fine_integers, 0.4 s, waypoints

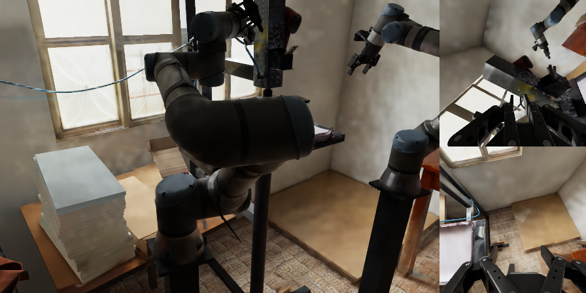R 374 -528 561, 44 1 -90, -1 -100 -1, 88. L 243 118 793, 63 -78 0, -39 -32 -86, 25. Camera -769 673 824, 85 -37 -38, -40 -92 0
37374,-52791,56065,-30503,205,-7124,8759,24266,11839,79255,-12221,17658,-21482,2463

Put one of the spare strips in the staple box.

37374,-52790,56065,-30503,205,-7124,8760,21429,1958,72024,-12979,19331,-23225,2380
